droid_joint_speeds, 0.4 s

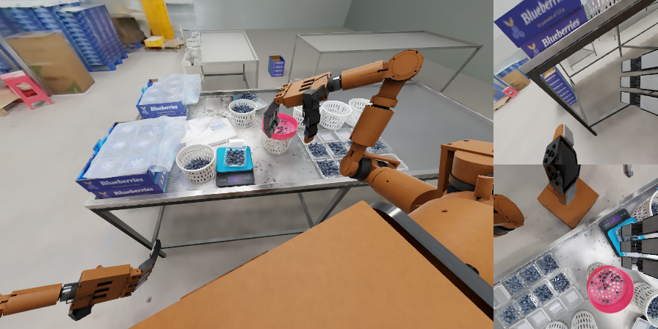R joints 146 -64 -65 -100 61 115 -27, 435 -403 302, -49 -21 -85, -86 30 42, 112, tips -129 -32 146, -221 -159 112, -199 -191 109, -171 -217 97. L joints -86 -76 -117 91 -59 -115 0, 451 383 -80, 91 30 -27, 31 -95 0, 121, tips -132 38 143, -216 178 107, -192 209 104, -161 232 94. Torso joints 627. Base. Head -26 49. Camera 81 -24 676, 60 -29 -75, -43 -90 0

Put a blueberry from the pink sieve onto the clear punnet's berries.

[0.00, 0.00, 0.00, 0.00, 0.00, 0.00, 0.00, 0.02, 0.000, 0.000, 0.000, 0.000, 0.000, 0.000, 0.000, 0.000, 0.000, 0.000, 0.000, 0.000, 0.00, 0.00, 0.00, 0.00, 0.00, 0.00, 0.00, 0.00, 0.000, 0.000, 0.000, 0.000, 0.000, 0.000, 0.000, 0.000, 0.000, 0.000, 0.000, 0.000, 0.000, 0.050, 0.004, 0.054, 0.00, 0.00]
